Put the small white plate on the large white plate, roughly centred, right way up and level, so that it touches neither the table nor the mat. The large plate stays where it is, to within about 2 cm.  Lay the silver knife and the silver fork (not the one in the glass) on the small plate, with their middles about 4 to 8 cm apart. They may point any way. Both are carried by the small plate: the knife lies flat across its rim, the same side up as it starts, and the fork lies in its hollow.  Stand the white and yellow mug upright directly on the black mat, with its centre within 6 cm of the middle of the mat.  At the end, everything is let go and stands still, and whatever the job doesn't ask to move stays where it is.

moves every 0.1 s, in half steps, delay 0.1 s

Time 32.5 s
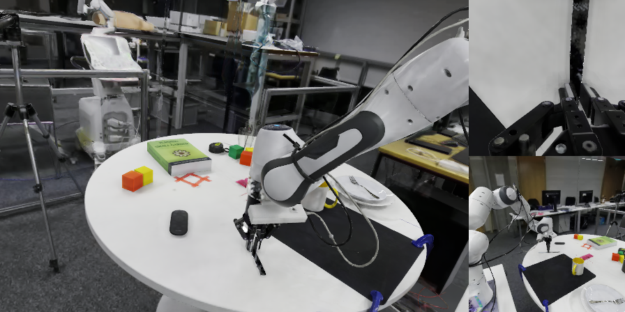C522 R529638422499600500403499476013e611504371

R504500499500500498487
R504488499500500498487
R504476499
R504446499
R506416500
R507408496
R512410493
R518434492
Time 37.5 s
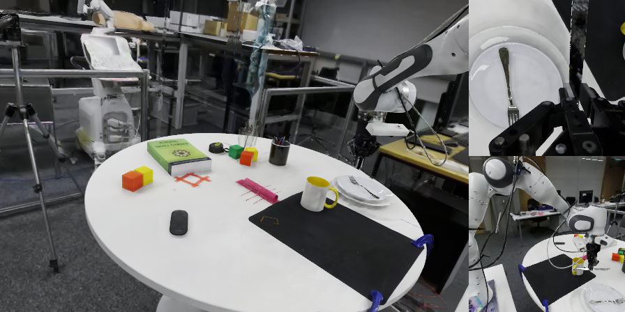C522 R629602511502600501403502477013e646485404

R535600573497492505490
R509624548497492505490
R490624533499494506490
R483616529503494505490
R483588527505494505490
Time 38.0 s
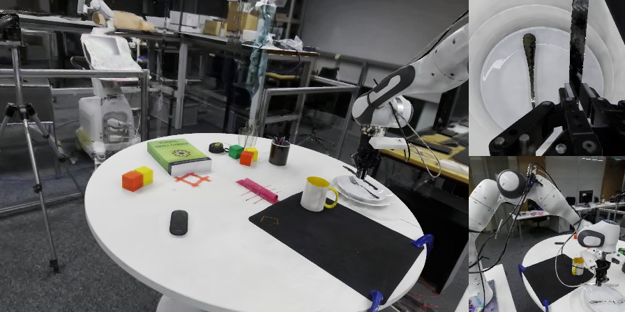C522 R635621517503600497403502476013e644495415

R485564525505494505490
R489536526504496507490
R490518524504496509490
R490508524506496510490
R491504520506496510490
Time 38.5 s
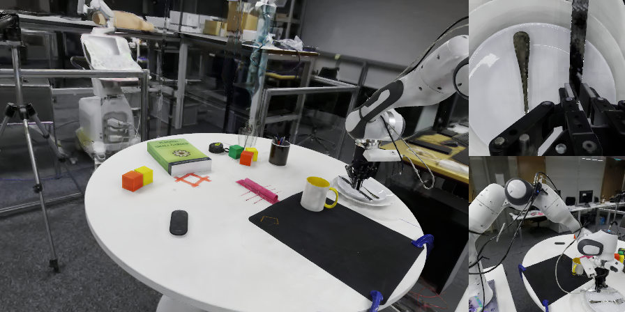C522 R635628518504600498403503476013e642501418

R491506518504496507522
R490506516504496507522
R492506515502496507521
R496506509503498505513
R499506506
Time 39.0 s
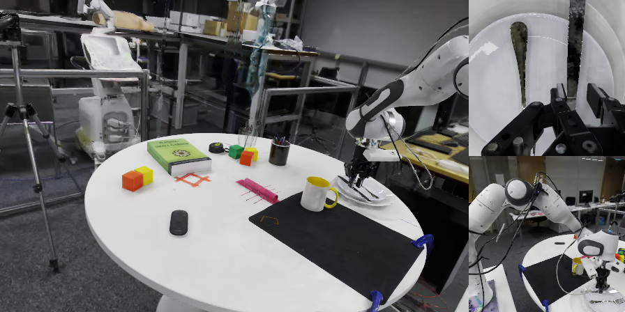C522 R633628520500600499403500474034e643501419

R500504502
hold
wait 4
R500488498498496500500
R500478498498494500500
R497444495498482500500
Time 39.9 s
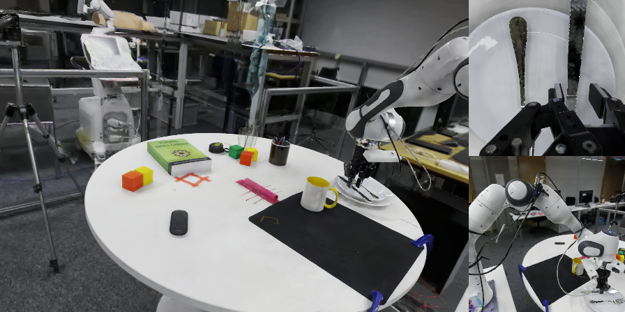C522 R633629521500600500404500473034e644501419

R496414491499474498500
R470382470497458497500
R445360447495448497500
R407378419495442497500
R381406398495442497500
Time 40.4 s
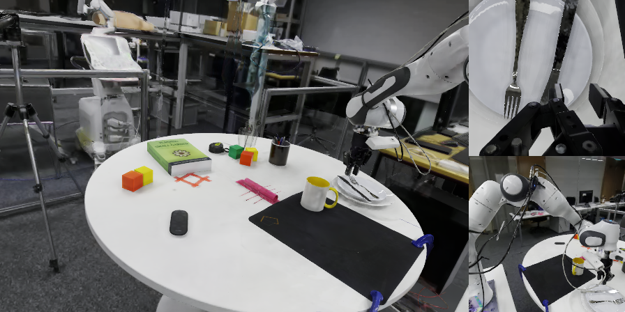C522 R624612521499600503414500450034e644495414

R370452385493442496500
R370484383493444494500
R396510398493460494500
R418524414495478495500
R453524439497490495500
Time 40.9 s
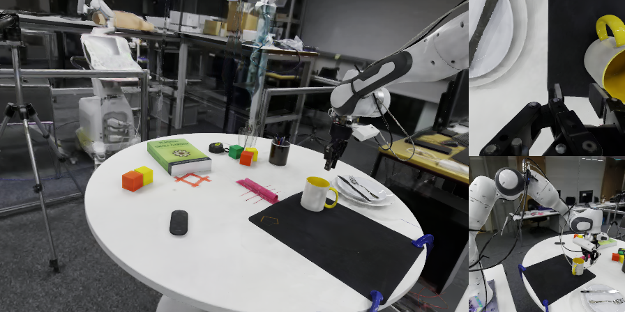C522 R596608504498600500433498426034e641490406

R477522461500496494500
R499514481501500494500
R509508490501502494500
R512504495501504494500
R512502495501504494500
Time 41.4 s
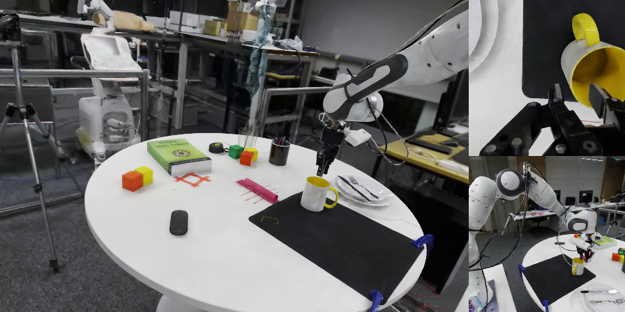C522 R591611500498600499435498424034e639490405

R512502495501504494500
R512502495501504494500
R512500495
R508500494
R503498495
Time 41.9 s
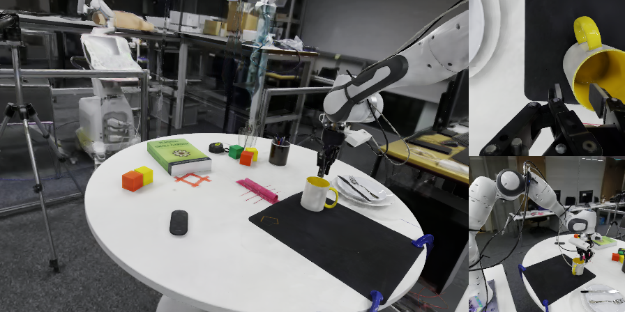C522 R593611499500600499434499425034e638490405

R501496496
R502494499
R502494499
R504494499
R502496499
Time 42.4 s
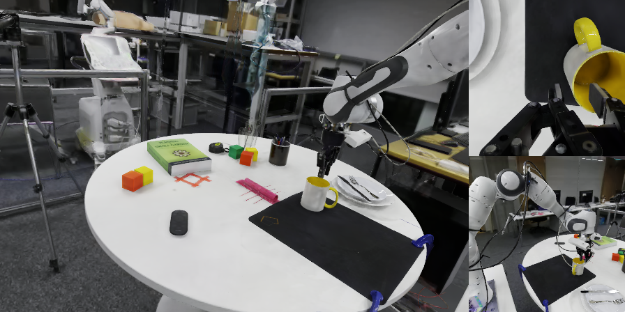C522 R593611499501600500434500425034e638490404

R501496496
R501498496
R500498498
hold
R500508500
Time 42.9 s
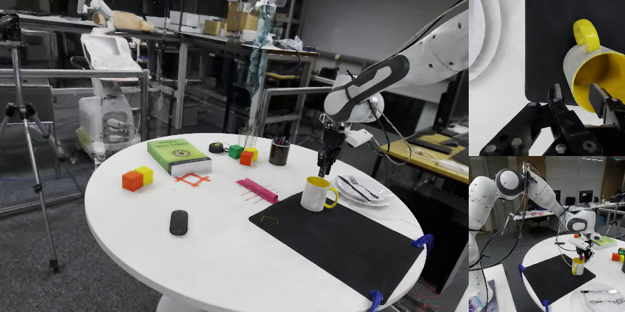C522 R593611499500600500433500425034e639490404

R500518498
R500536498
R498554500
R496556501
R493556504
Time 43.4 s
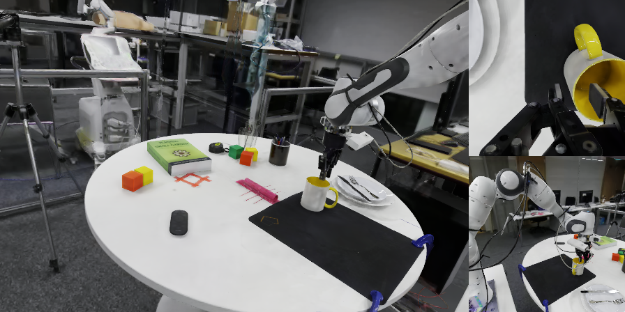C522 R594615497501600500433501425034e638490404

R490542508
R489528510
R487518509
R487514509
R487514509499500504466
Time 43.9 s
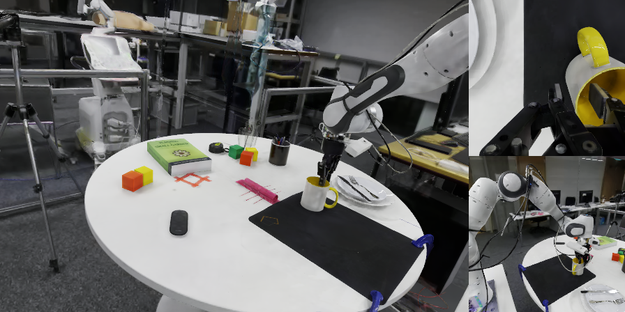C522 R594618497502600500434502425034e637492405

R489514510499500504466
R491512510499498504469
R494508509500498502478
R498502508500498502487
R500500502500498500495
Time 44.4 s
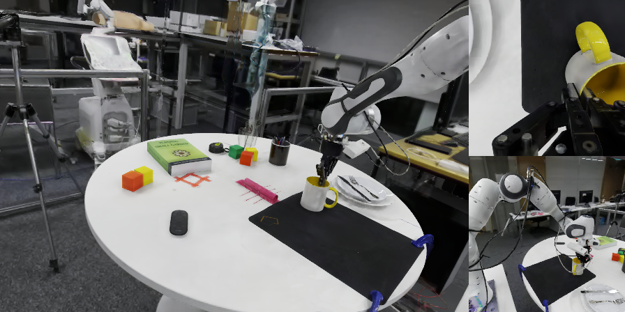C522 R593620498500600500433500425005e636493406

R500494500498498500495
R500484498498500500495
R500464498
R500444498
R503438497
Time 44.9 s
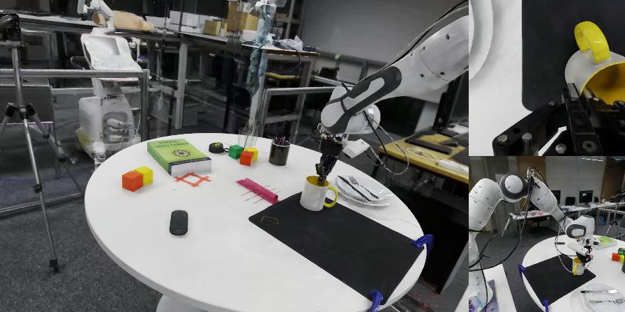C522 R592619499500600501434500425005e637493406

R506434491
R511444488
R512454484
R514462485
R515468483
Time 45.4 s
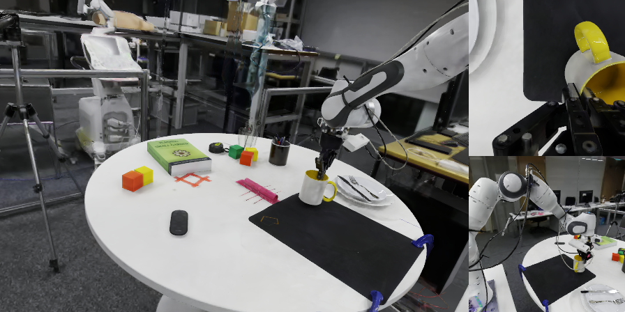C522 R591615500498600501434500425005e638492406

R515468483
R514468485
R512470486
R509478488
R507488489
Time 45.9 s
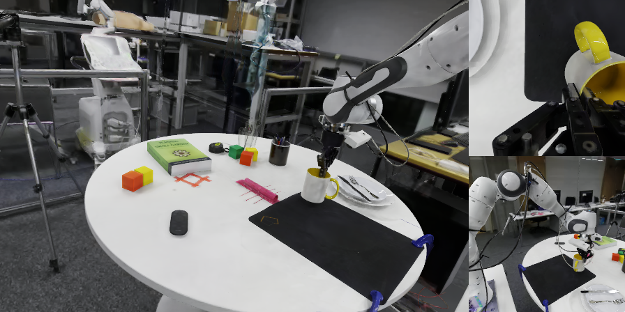C522 R592611500499600499434499424005e639490405

R504500491
R501506494
R499506498
R498504501
R499502506
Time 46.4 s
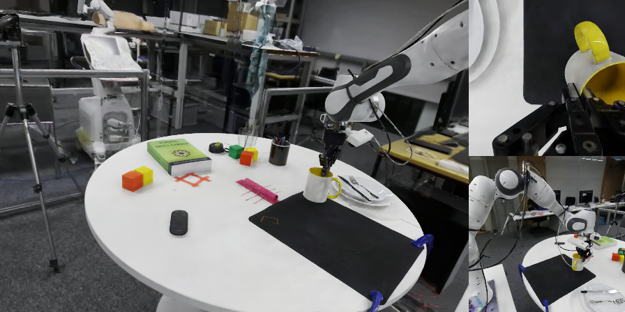C522 R593611497500600498434499425005e639489404

R498500508
R498500508
R499502506
R497502505
R497502505
R497502505
R497502505
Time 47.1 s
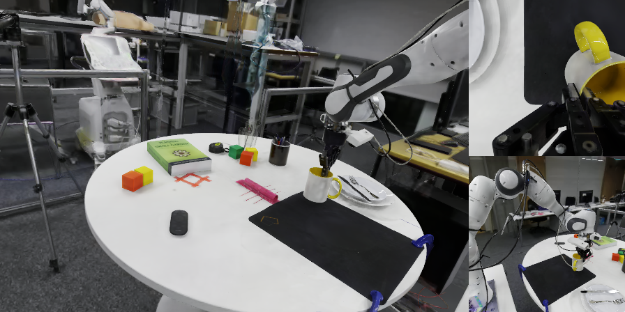C522 R593611498500600499434499425005e639489404

R497502503
R497502503
hold
R500502490
R505502479500498500495
R514502444500496500495
R525502409500494500495
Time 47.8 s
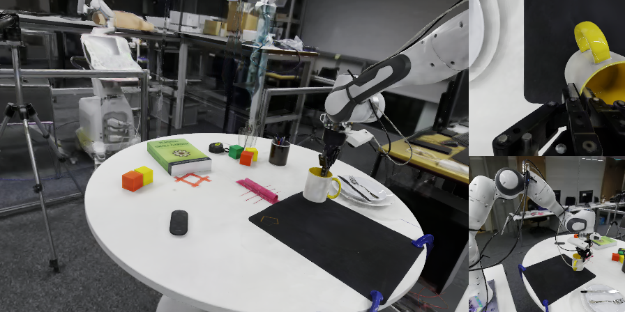C522 R593611497501600500434500425005e640487402

R540496364500492500495
R551488329498492501495
R555488320498492501495
R559490323497492503495
R549508370
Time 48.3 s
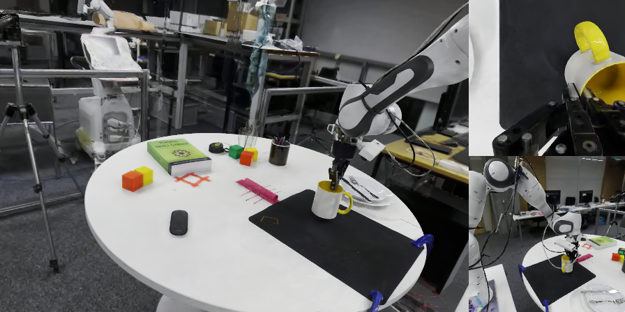C522 R598614473502600500439501421005e644480394

R538526415
R526530455
R514530479
R504518491
R499510496
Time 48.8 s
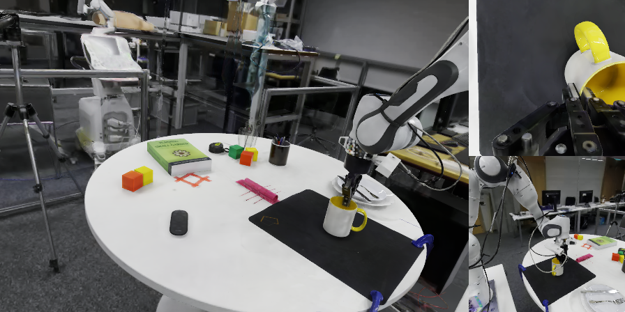C522 R603619463502600500440501420005e648475389

R498504500
hold
R499502498499502504530
R499502498499502504530
R500502498497502503528
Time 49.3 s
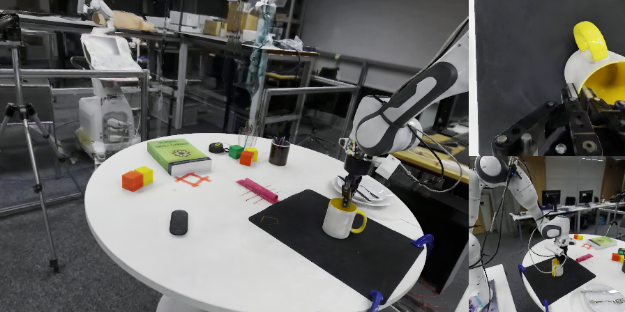C522 R603619463501600500439501421016e647476389

R503502497498500501519
R505502497498498501510
R505502497
R503502497
R503502497
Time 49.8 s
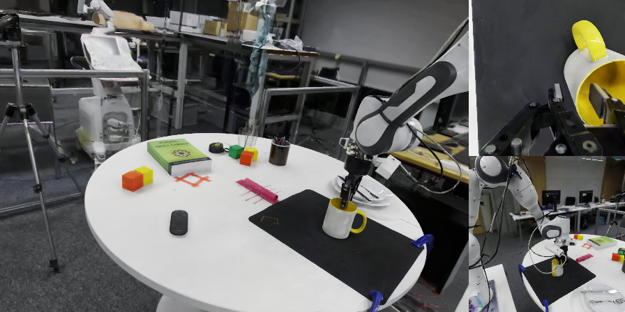C522 R603619463500600499439499421035e648476390

hold
R500488498
R500474498
R500440500500500500540
R500406498500500498540
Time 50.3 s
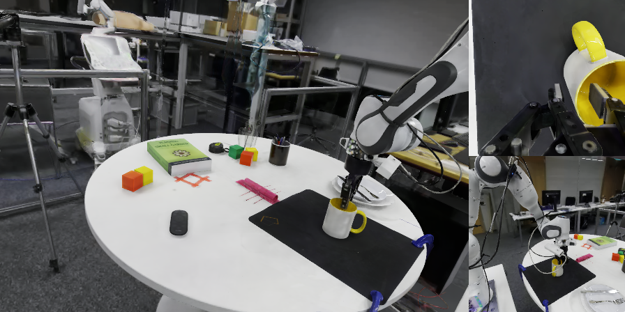C522 R602618463499600500440499420037e650474388

R515370483499502498540
R525344467499504496540
R538350446499504496532
R549370426499504498523
R549408428499504498514
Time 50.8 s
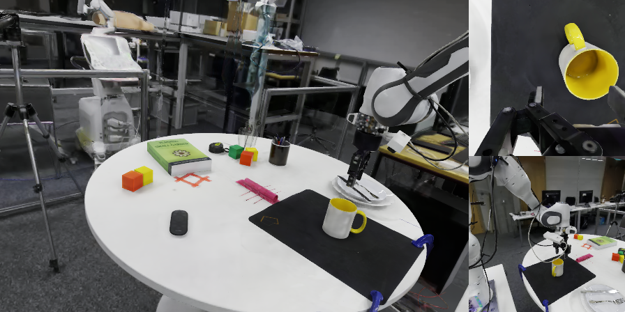C522 R604595460499600500441499419080e663467380

R545438437499506498506
R533468457499506496500
R523486475500506494500
R516496487500506494500
R512498495500504494500
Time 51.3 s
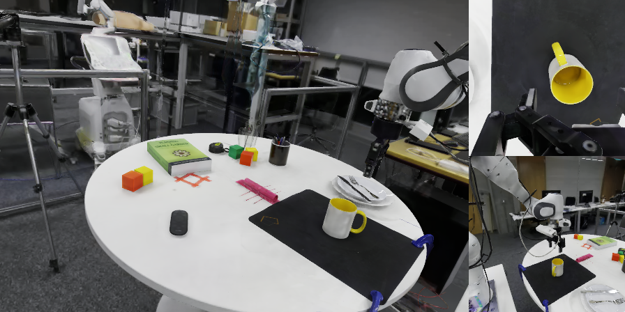C522 R609587453497600499441498419086e676463373

R509498496500504494500
R509496498500504494500
R507496498501504494500
R502494499
R500494500
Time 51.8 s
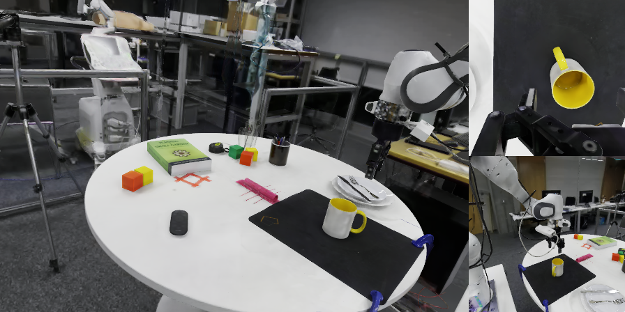C522 R610588452500600499440499420086e676463373

R500494500
hold
hold
hold
hold
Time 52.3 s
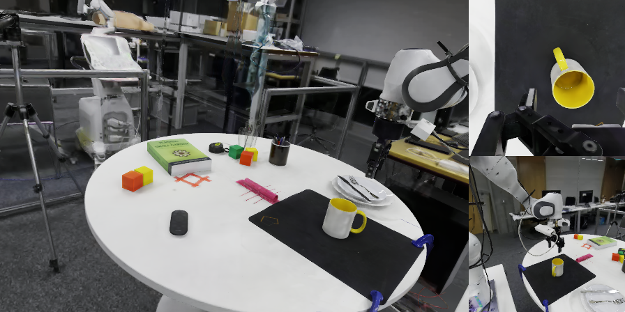C522 R610587452500600499439500421086e677463373

hold
hold
hold
hold
hold
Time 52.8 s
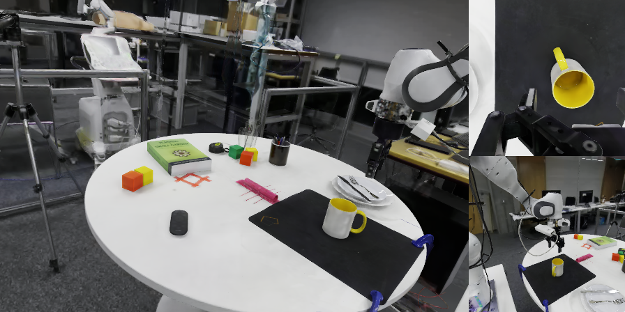C522 R610587452500600499439500421086e677463373

hold
hold
hold
hold
hold
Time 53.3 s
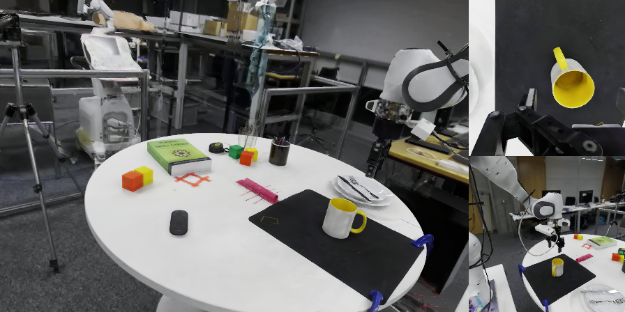C522 R610587452500600499439500421086e677463373

done
